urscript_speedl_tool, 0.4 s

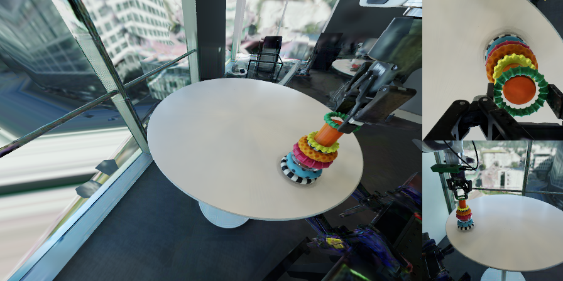R 287 174 229, 0 100 0, -47 0 -88, 63. Camera 378, 1 72 69, 100 -1 0

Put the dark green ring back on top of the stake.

speedl(in_tool([0.000, 0.003, 0.027, -0.02, 0.04, 0.00]), a=5)
rq_move(186)
